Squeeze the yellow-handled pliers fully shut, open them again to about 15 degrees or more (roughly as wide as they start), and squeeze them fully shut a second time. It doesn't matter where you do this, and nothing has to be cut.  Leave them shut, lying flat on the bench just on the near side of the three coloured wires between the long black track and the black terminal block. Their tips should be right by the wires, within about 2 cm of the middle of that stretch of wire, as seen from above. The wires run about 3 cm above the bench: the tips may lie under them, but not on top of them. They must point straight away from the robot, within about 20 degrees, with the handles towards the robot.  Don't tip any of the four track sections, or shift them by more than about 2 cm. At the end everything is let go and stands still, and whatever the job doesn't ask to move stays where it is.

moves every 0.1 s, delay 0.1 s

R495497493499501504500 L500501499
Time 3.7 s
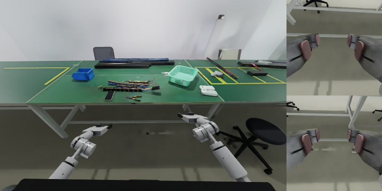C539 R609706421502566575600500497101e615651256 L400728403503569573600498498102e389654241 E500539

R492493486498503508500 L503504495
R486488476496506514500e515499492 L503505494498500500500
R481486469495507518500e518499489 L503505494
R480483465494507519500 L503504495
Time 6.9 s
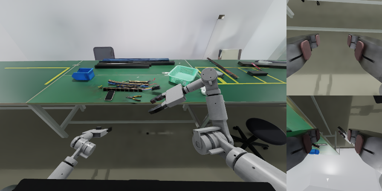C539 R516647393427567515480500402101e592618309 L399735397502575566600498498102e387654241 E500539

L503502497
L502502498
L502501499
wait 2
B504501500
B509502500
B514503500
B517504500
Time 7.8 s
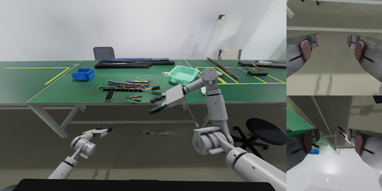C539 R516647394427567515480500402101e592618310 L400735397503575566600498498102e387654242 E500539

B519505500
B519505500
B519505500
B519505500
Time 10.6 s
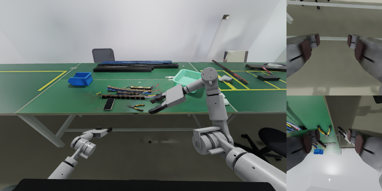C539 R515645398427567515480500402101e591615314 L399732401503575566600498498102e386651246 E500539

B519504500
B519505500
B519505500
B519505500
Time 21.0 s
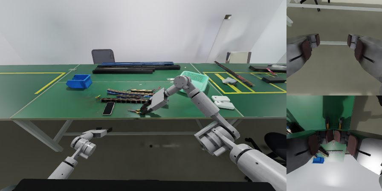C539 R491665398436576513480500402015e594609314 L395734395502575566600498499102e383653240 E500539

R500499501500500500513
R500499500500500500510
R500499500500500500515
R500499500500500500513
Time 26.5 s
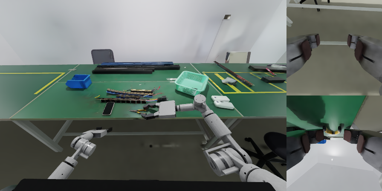C539 R494666397408534519479500402052e607631295 L395734395502575566600498499102e383653240 E500539

hold
R500500500500500500507
hold
R500500500500500500507
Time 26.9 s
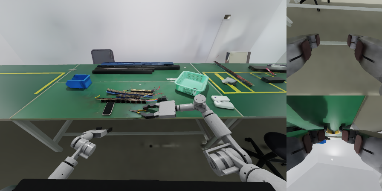C539 R494666397408534519479500402050e607631295 L395734395502575566600498499102e383653240 E500539

hold
R500500500500500500507
hold
R500500500500500500505
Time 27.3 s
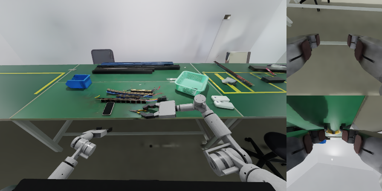C539 R494666397408534519479500402050e607631295 L395734395502575566600498499102e383653240 E500539

hold
hold
R500500500500500500505
hold
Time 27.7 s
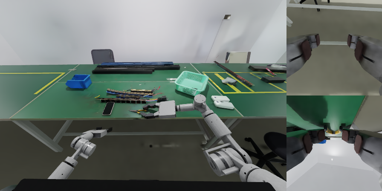C539 R494666397408534519479500402050e607631295 L395734395502575566600498499102e383653240 E500539

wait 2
R500496500
R500492500
R500490500
R500490500
R500494500
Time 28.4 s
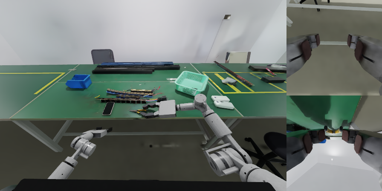C539 R493664397408534519480500402050e607631295 L395734395502575566600498499102e383653240 E500539

hold
hold
hold
hold
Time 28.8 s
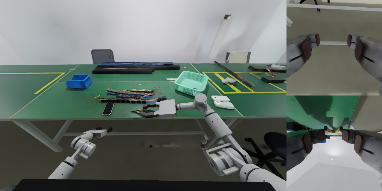C539 R493663397408534519480500402050e607631295 L395734395502575566600498499102e383653240 E500539

hold
hold
R506500500500503500500
R513500499500505500500
R521502496501509501500
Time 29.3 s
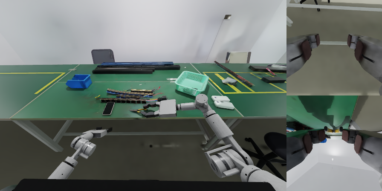C539 R495662397408534521477500403050e608633292 L395734395502575566600498499102e383653240 E500539

R526501497501512501500
R528503494500514500500
R528501494500515500500
R526502492500515500500
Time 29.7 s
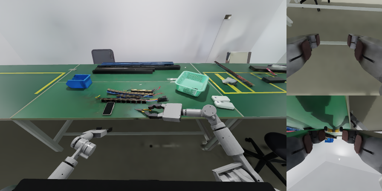C539 R506662396414533538459500409050e613643275 L395734395502575566600498499102e383653240 E500539

R524502493500515500500
R520501493500514500500
R516501492500514500500
R514500493500515500500e468511451
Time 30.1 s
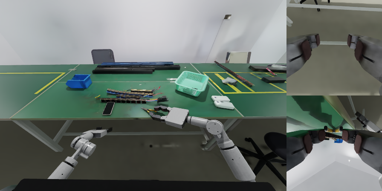C539 R516663394425534557440500420050e610650254 L395734395502575566600498499102e383653240 E500539

R512500493500515501500e461507452
R508500493500515501500
R506501493499515501500
R502499493499515501500e459494458
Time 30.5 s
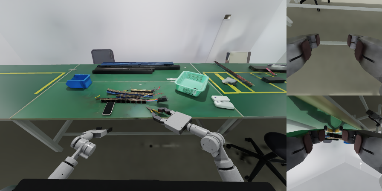C539 R523663393440534573423501436050e594652235 L395734395502575566600498499102e383653240 E500539

R502499494500515501500e459489460
R498500494500514500500
R497501495499515501500
R494500496500515501500e475485471
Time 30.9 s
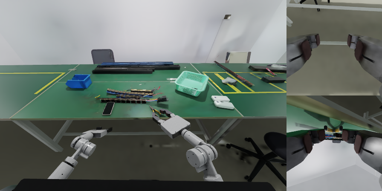C539 R525662391459533585410501456050e575647219 L395734395502575566600498499102e383653240 E500539

R493503495500514500500e497493481
R490503495500513499500
R489503497500514499500
R489502498500512499500e502503510
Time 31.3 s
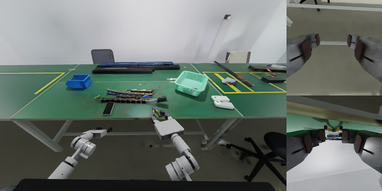C539 R523663390479533592402498478050e569643212 L395734395502575566600498499102e383653240 E500539

R490501499500509498500e504505516
R493499501501506498500
R494499501501504499500
Re506504509
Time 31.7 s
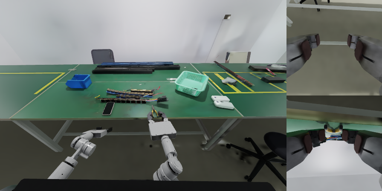C539 R520664390491534594400500491050e568644216 L395734395502575566600498499102e383653240 E500539

Re509505507
hold
hold
hold
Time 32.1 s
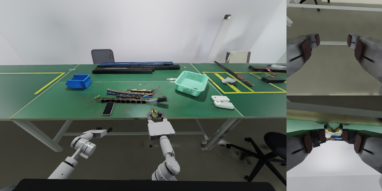C539 R519664390492534594400500492050e570645218 L395734395502575566600498499102e383653240 E500539

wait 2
R501500502
R501501504
R501501505e517508517
R501500504e523510521
R500498504
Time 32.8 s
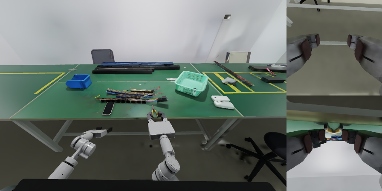C539 R520665391492534594400500492050e573647222 L395734395502575566600498499102e383653240 E500539

R501499504
R501500504e517506517
R501500503e521507522
R500498504
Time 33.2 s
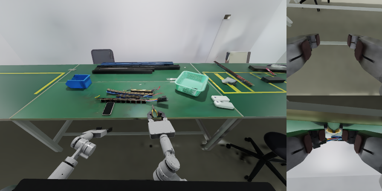C539 R520665393492534594400500492050e578649228 L395734395502575566600498499102e383653240 E500539

R500499502
R500501502e515503515
R500501502e518504520
R501499503
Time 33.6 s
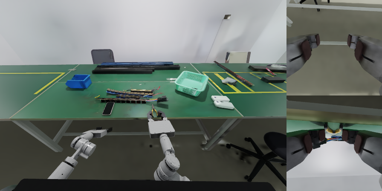C539 R520665394492534594400500492050e583650233 L395734395502575566600498499102e383653240 E500539

R501500503
R500501503
R500501503e512501515
R501501502e515501518
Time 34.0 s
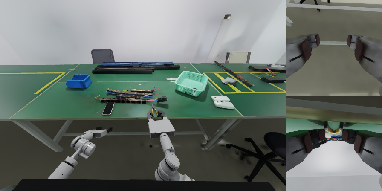C539 R520665395492534594400500492050e585651236 L395734395502575566600498499102e383653240 E500539

R501500502
hold
hold
hold
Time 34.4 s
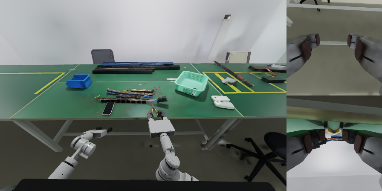C539 R520665395492534594400500492050e589651240 L395734395502575566600498499102e383653240 E500539

hold
R500500500500500500530
R500500500500500500530
R500494500500500501509
R500488500e504500511
R500485500e504499514
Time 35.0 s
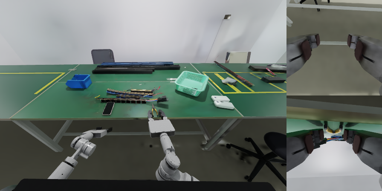C539 R521664395492534594400499492076e589651240 L395734395502575566600498499102e383653240 E500539

R500484501
R500490500
R500491497497500499500
R500489494494500499500e491497515
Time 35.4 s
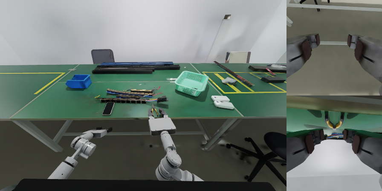C539 R521660395492535593400500492077e589651244 L395734395502575566600498499102e383653240 E500539

R499485494494500501500e491496520
R499484495494500500500
R499489497496500500500
R498489496496500500500e494496517
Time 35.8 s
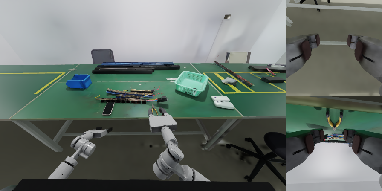C539 R521654392492543590400500492077e584649250 L395734395502575566600498499102e383653240 E500539

R501490493494500499500e491494524
R500484494493500500500
R499486494494500500500
R499490498e496495516
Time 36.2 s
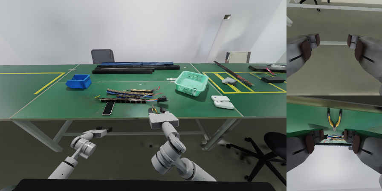C539 R521651389493551586400500492078e579647257 L395734395502575566600498499102e383653240 E500539

R499497500e504498511
hold
hold
hold
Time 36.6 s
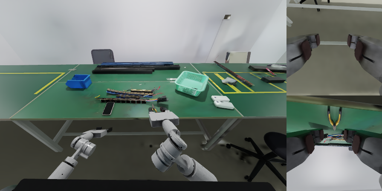C539 R521649389493552585400500492077e579646261 L395734395502575566600498499102e383653240 E500539

hold
hold
hold
hold
